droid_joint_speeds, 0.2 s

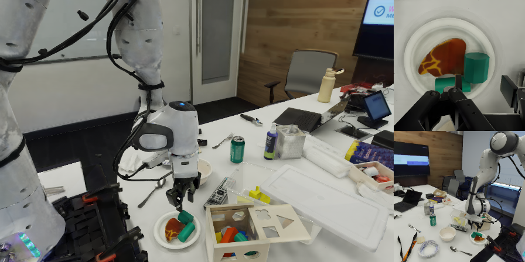R joints 9 33 -1 -147 35 180 41, 402 4 88, 0 0 -100, 94 35 0, 52. Camera 137 -514 651, 46 76 -45, 86 -51 0

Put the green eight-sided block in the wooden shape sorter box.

[-0.20, 0.37, 0.18, 0.20, -0.02, 0.20, -0.05, 0.42]
